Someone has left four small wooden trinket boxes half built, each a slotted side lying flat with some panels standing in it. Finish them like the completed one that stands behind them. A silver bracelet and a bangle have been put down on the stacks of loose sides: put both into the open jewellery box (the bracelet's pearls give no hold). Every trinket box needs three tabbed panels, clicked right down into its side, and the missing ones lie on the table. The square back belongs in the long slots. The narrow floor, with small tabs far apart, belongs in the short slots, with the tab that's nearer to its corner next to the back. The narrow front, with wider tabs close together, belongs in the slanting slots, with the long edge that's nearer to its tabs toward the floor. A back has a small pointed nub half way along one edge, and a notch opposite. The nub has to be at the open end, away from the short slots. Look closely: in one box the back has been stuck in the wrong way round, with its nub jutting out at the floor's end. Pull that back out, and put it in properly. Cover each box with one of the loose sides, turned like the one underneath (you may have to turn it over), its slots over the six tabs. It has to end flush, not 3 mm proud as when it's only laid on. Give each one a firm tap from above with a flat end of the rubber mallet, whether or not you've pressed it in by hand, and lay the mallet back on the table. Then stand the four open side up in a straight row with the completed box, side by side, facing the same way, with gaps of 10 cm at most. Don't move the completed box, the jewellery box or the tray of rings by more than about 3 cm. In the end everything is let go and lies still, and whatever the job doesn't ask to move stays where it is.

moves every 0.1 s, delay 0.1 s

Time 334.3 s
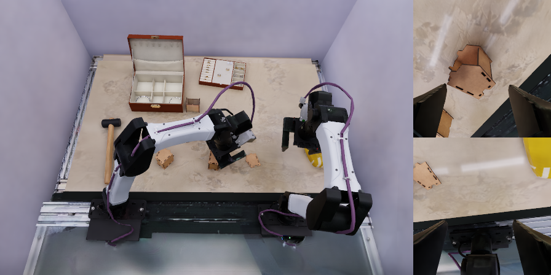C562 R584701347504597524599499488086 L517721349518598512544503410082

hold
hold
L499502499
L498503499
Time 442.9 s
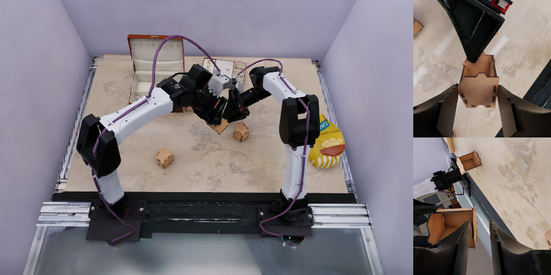C562 R520707380417551479551586507025 L514695376561575527561478424051

R498490494
R499490495503500501500
R500490495
R500490495
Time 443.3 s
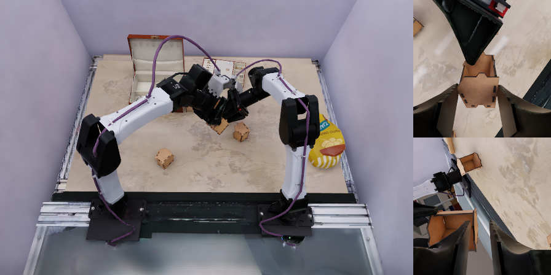C562 R519707380417551480551586507025 L514695376561575526561478424051

R500490495
R500491496
R500493497
R499497498
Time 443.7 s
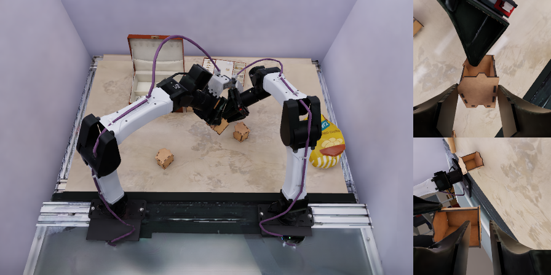C562 R519705379416551481551586509025 L514695376561575526561478424051

hold
R500502499
R500501500
hold
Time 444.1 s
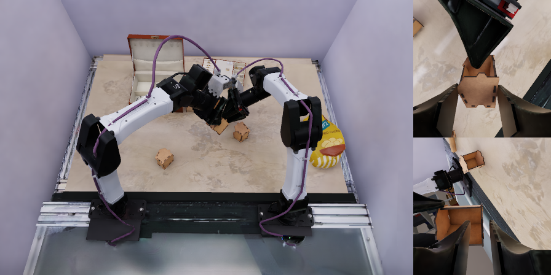C562 R519704379417551481551586509025 L514695376561575526561478424051

R500501501499500500476
R500501501500500500476
R500501501500500500485
R498498501
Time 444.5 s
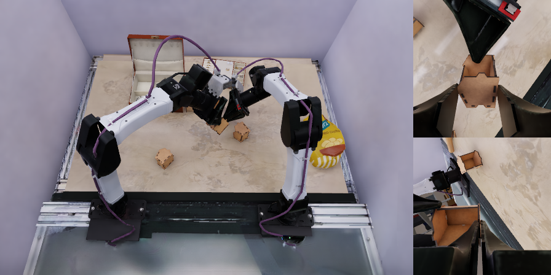C562 R520705379417553481552585510002 L514695376560575527561478424051

R498499501
R498499501
R499499501
R499498501
R499499501
R499499501
R499498501
R499499501
R499499501
R499499501
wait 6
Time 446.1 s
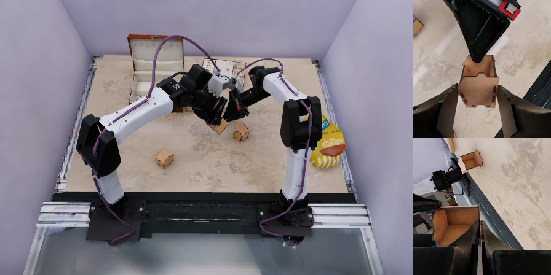C562 R519705379417552481551585509002 L514695376560575527561478424051

hold
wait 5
L501500500500501500520
L501499500500501500520
L501500500500501500519
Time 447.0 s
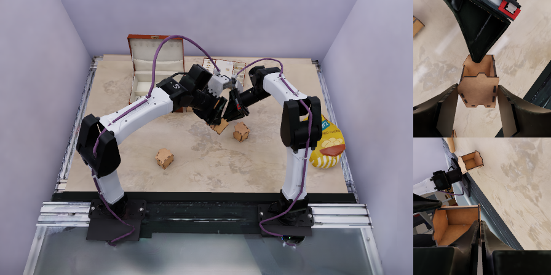C562 R519704379416551481550586509002 L514695376560575526561478424059

R501503499
R503507497500500496499 L500496501
R504508498500500496499 L499495501
R503508498500499496499 L499495501
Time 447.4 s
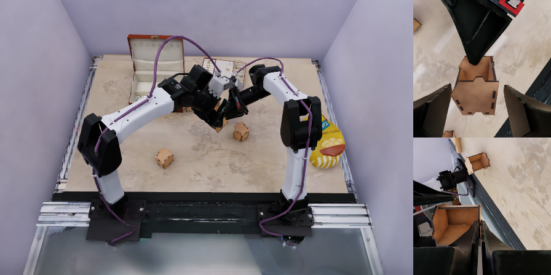C562 R518702380415549481548587509002 L514696376560576525561477424069

R503508498500499496499 L499496500
R503508498500500496499 L498496500
R503507498500500497499 L492492497500500501500
R502505497 L487487493
R501503498 L480480491
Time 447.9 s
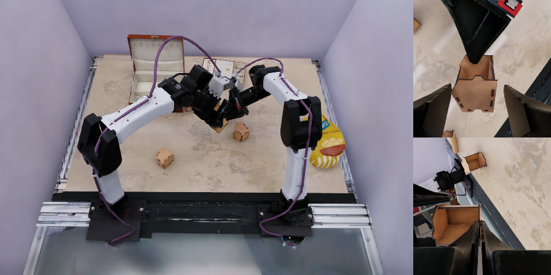C562 R519704379416551481550586509002 L514696375560576525561477424069

L476471490
R501500500501500499499 L478469493
R502501499500500498499 L481472496
R508502503501500490499 L486478501501499498500
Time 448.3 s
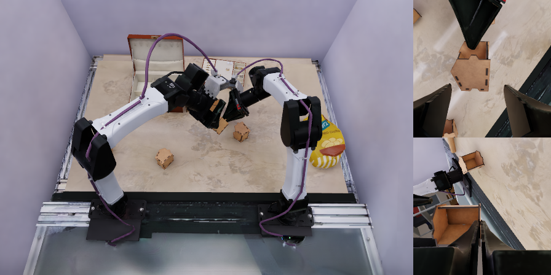C562 R519705379417552480551585508002 L510691372560577524560478423069

R515503506502501483499 L488483502
R527498519506503469499 L490487501
R537492532511505459499 L492487501
R544483547517511451499 L494487502
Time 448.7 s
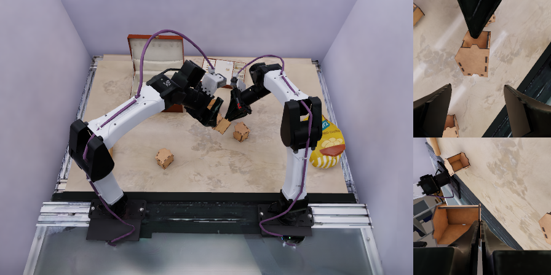C562 R524705382427566484565575512002 L508689372559577524560477424069

R549482554519516448499 L494487503502499498500
R549481558523522448499 L495487503502499498500
R549479563526526450499 L495487503502499498500
R543479565531529457499 L495488503502499498500
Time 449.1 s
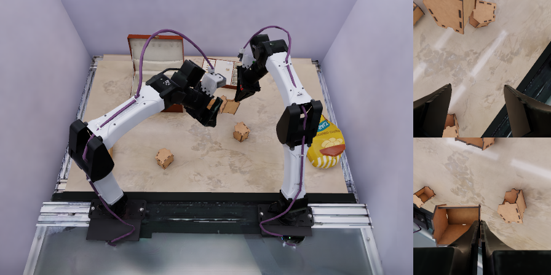C562 R535696400462592512592536516002 L508688372559577524560477424069

R538478570536531463499 L497492501
R523498557530524476499 L498498500
R508513551525516488499 L500502499
R501531534517509496499 L500504500
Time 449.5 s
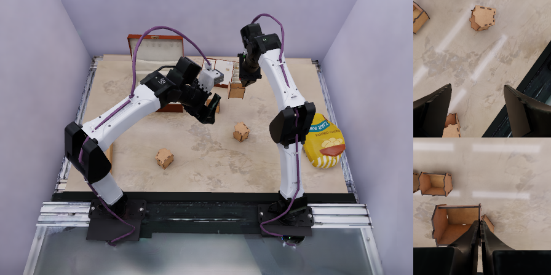C562 R542695414498592539600501502002 L507685373561575526561478424069

R498531524513505501499 L501504500
R498522518514503502499 L501504500
R497514518514503503499 L501504500
R498509517514503502499 L501503500
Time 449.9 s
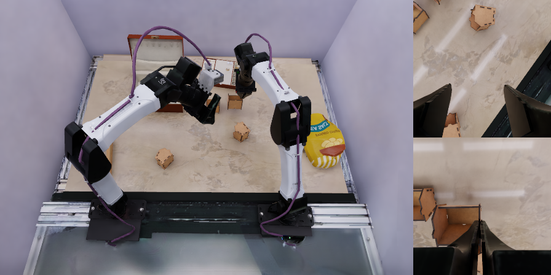C562 R543715415503593537600497499002 L507685373561575526560478424069

R498507516512503502499 L501503500
R499503514511503501499 L501503500
R500499513510502501499 L501503500
R500493512509502501499 L500503500
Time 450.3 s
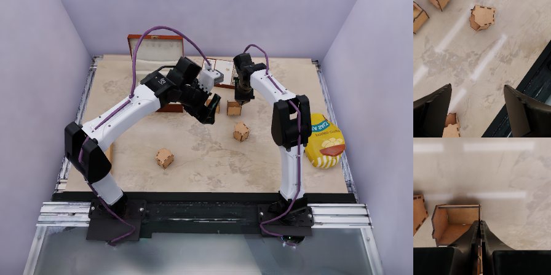C562 R543725414503593538600497499002 L507685373561575526560478424069

R500492511508502500499 L500503500
R500492510507502500499 L500503500
R500492511507502500499 L501503500
R500491511507502500499 L500503501
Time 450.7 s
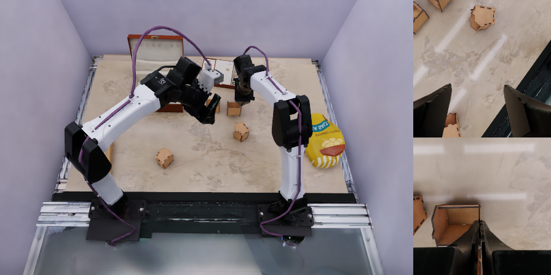C562 R543725414503592539600498499002 L507685373561575526560478424069

R500491511507502500499 L500503501
R500491511507502500499 L500503501
R500491511507502500499
R501492510506502500499
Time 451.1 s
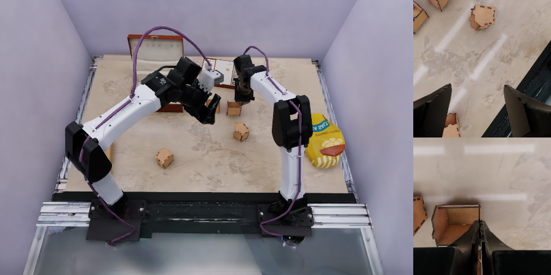C562 R543725414503592540600498498002 L507685373561575526561478424069

R501492508505502500499
R501492505503502500499
R501493501
R501494499
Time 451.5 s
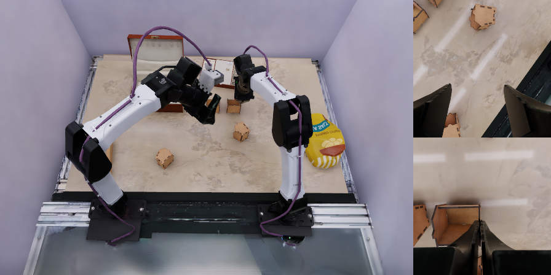C562 R543725417504590544600498497002 L507685373561575526561478424069

R500494499
R500495499
R500497498
R500498498
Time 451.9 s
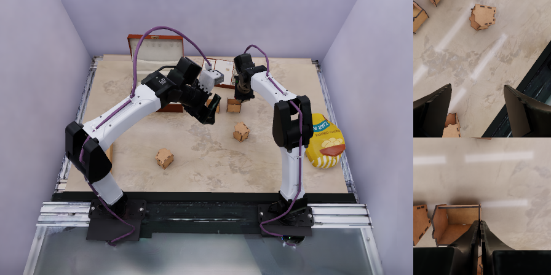C562 R544724417504589545600498496002 L507685373561575526561478424069

hold
hold
hold
hold
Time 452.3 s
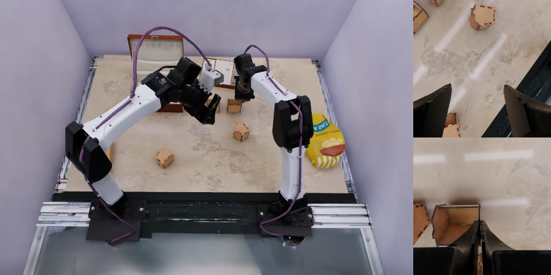C562 R544724416504590543600497496002 L507685373560575526561478424069

R499498502
R499498502
R499498502
R499499502
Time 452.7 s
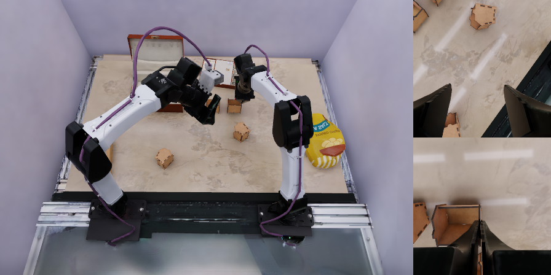C562 R544724416504590543600497496002 L507686373560575526561478424069

hold
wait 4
R497502500502500500499
R495503500
R495506499
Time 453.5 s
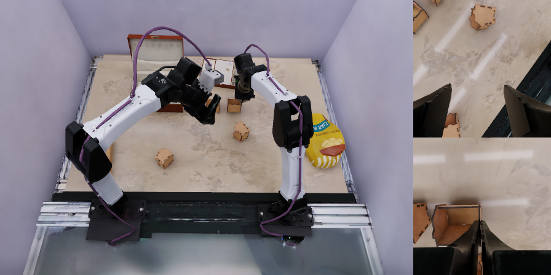C562 R543723417504590544600498496002 L507685373560575526561478424069

R497510498
R500512497
R503514496
R503511496
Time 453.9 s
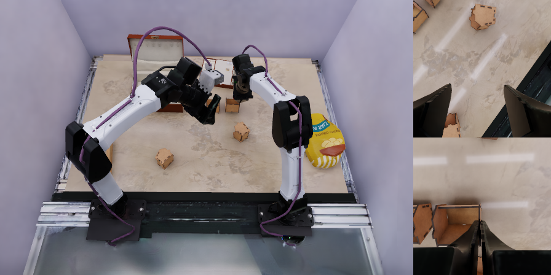C562 R542724417503589545600498497002 L507685373560575526561478424069

R503509497
R502507497
R502507498
R503507497
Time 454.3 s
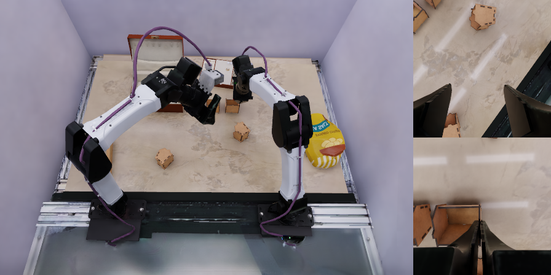C562 R542725417503589545600498497002 L507685373560575526561478424069

R503507497
R503506497
R502504498
R502504498
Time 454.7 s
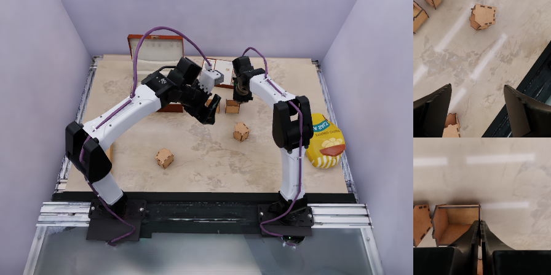C562 R542725417503589546600499496002 L507685373560575526561478424069

R502504499
R502504499
R502504499
R502504499
R502504499
R501504499
R501503499
R501503499
R501503499
R501503499
R501503499
R501503499
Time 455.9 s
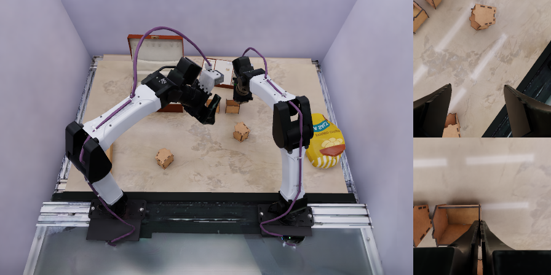C562 R542725417503589546600498496002 L507685373560575526561478424069

R501503499
R501503499
R501503499
R501503499
R501503499499500499515 L491505497499499504500
R500503499499500499515 L483510494499498507500
R501503498499500499513 L464519486497496514500
R499503498 L447525478496495520500
R499499496498499500500 L431526470496494524500
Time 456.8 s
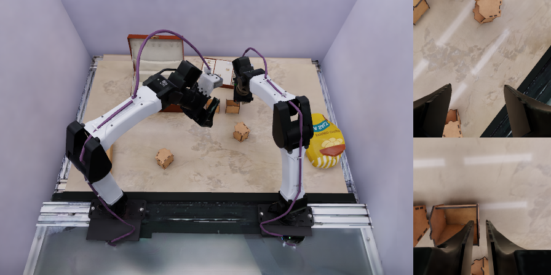C562 R543726416505589546600497495016 L503691371555580525563480425069

R499495495 L423522467496494525500
R499487494497499500500 L421522467497493525500
R499479495 L423524467496494525500
R498467498 L431524470496494522500
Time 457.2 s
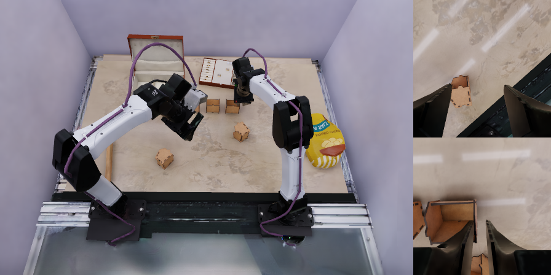C562 R544726414506590543600495495016 L483700362534591523571491430069

R496458502 L439521473496495520500
R495456505503499502500 L457519482498497514500
R495458507504499502500 L471518489500498509500
R495465507504499503500 L483517494500499505500
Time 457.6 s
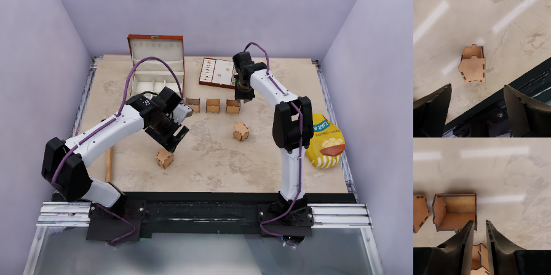C562 R544719414507591542600495495016 L468708355518596519575499434069

R494472506504499503500 L490514499
R495479505504499502500 L494507501502500501500
R495483504503499502500 L494504500501500501500
R495484504504499502500 L494500500
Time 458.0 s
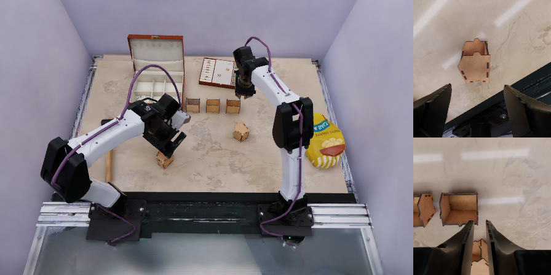C562 R544715415507590543600495495016 L466714353515597517575500434069

R495484505504499503500 L494499500
R494484505504499503500 L495498500
R494484505504499503500 L495498499
R495485505504499503500 L495498499
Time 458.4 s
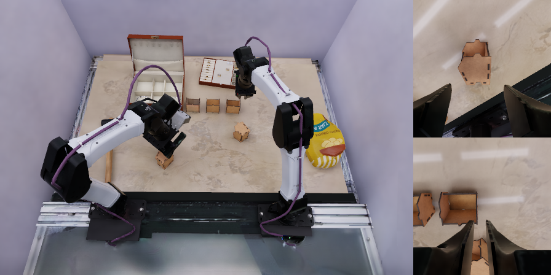C562 R544714415507590543600495495016 L466714353515597518575500434069

R495487504503499502500 L494498499
R496491501 L494498499
R496493500 L495498498
R497496499 L496498498
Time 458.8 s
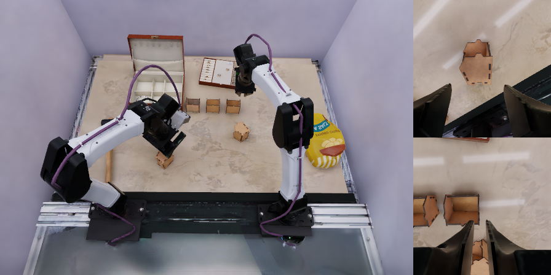C562 R543712417506589545600496495016 L465714354515597518575501434069

R498497499 L497498497
R498497499 L498499497
R499497499 L498500497
R500497499
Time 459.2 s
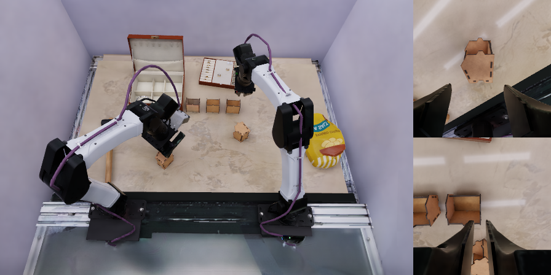C562 R542712417505589545600496496016 L464714353514597518575501434069

R500497499
hold
hold
R500502500
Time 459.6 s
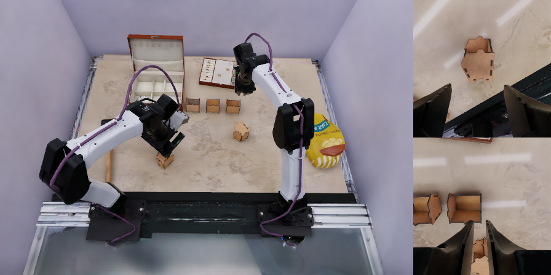C562 R542710417505589546600497496016 L464714353514597518575501434069

R500502500
R500502500
R500502500
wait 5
L504505504502499499500
L506510508504498498500
L507515509504498498500
L508517511504498498500
L509517511503499498500
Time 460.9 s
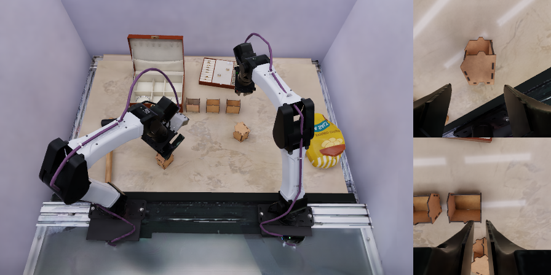C562 R542710416505589546600497496016 L464717353514597518576502435069

L509518510503499498500
L508519508
L507519507501499500500
L506515506
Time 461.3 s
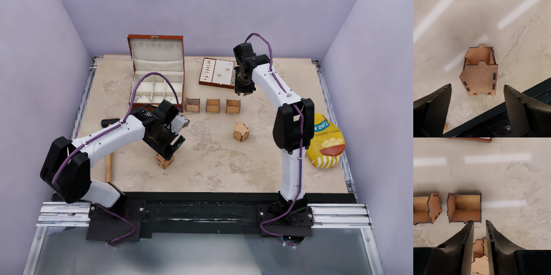C562 R542710416505589546600497496016 L464721354514597520576502435069

L505513505499499500500
L504510503
L504507503
L504506503
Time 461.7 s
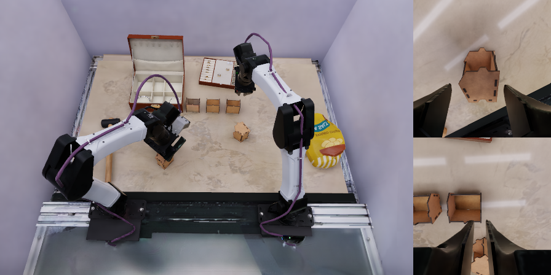C562 R542710416505589546600497496016 L464724354514597520576502435069

L504505503
L504505503
L504505503
L504505502
L503503502
